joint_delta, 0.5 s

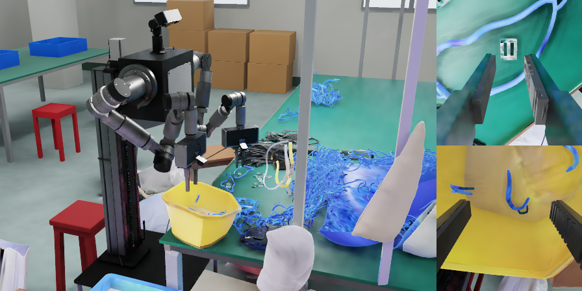R joints 126 -124 -78 -125 -65 141 -45, 241 -265 162, 0 0 -100, -6 -100 0, 55. L joints -89 -108 134 -125 19 135 18, 267 231 50, 0 0 -100, -76 -65 0, 21. Camera 847 -1682 869, -32 88 -34, 94 34 0

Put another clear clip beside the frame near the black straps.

L449493412561492468578499
